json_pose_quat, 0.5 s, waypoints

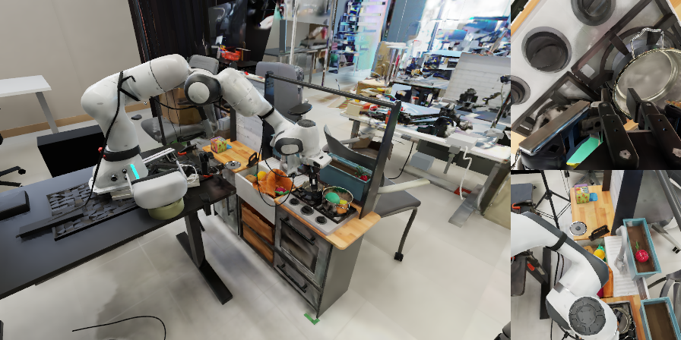R 669 -416 190, 22 -5 -97, 64 76 10, 25. Camera -124 -1055 890, 50 69 -52, 81 -59 0
{"arm": {"position": [0.669, -0.416, 0.190], "rotation": [0.115, 0.346, 0.931, 0.013], "gripper": 0.025}}

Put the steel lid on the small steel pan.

{"arm": {"position": [0.620, -0.225, 0.218], "rotation": [0.095, 0.297, 0.950, -0.001], "gripper": 0.036}}
